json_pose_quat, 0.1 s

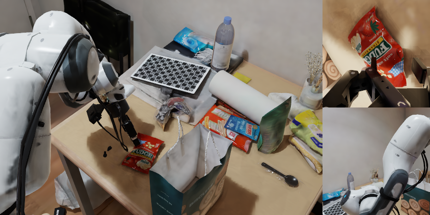R 501 212 41, -4 -57 -82, 44 73 -52, 57. Camera -8 -330 971, 54 44 -72, 64 -77 0
{"arm": {"position": [0.501, 0.212, 0.041], "rotation": [0.049, 0.221, 0.929, -0.293], "gripper": 0.057}}

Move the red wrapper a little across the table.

{"arm": {"position": [0.504, 0.209, 0.033], "rotation": [0.050, 0.209, 0.936, -0.279]}}
